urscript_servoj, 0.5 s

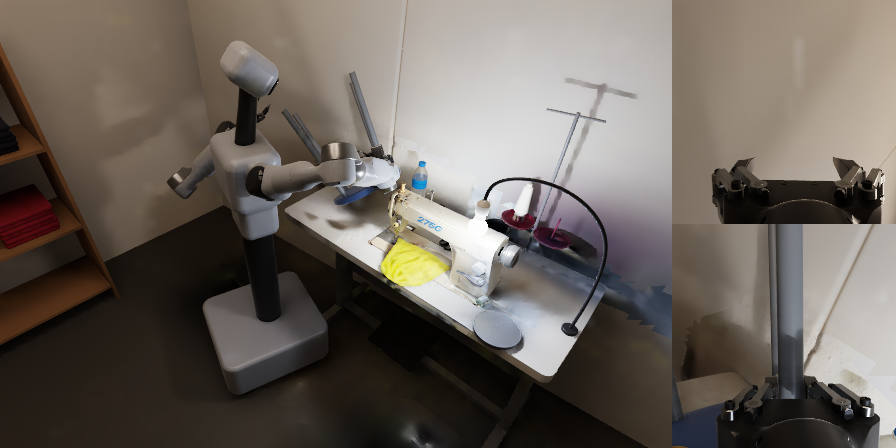R joints -96 -36 48 110 82 22 -17, 533 -83 1028, 49 82 -30, 85 -39 35, 24. L joints 103 -69 -88 -106 -121 27 45, 266 577 1098, 76 2 65, -60 -36 71, 87. Camera -320 -1334 1834, 36 71 -61, 89 -46 0
servoj([-1.6691, -0.6340, 0.8309, 1.9205, 1.4377, 0.3843, -0.3026]) # right
rq_move(186) # right
servoj([1.7926, -1.2115, -1.5386, -1.8587, -2.1199, 0.4754, 0.7853]) # left
rq_move(1) # left

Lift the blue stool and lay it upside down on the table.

servoj([-1.6659, -0.6021, 0.8077, 1.9371, 1.4378, 0.3860, -0.2906]) # right
rq_move(255) # right
rq_move(0) # left
